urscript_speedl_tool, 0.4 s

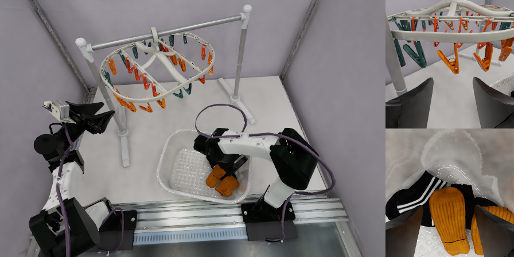R 125 819 381, 44 83 34, 58 3 -81, 70. L -319 538 456, 61 -25 75, 77 -2 -63, 56. Camera 881, -2 83 56, 100 3 0

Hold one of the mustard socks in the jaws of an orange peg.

speedl(in_tool([0.001, 0.001, 0.000, 0.00, 0.00, 0.01]), a=5) # right
rq_move(53) # right
speedl(in_tool([0.000, 0.000, 0.000, 0.00, 0.00, 0.00]), a=5) # left
rq_move(95) # left
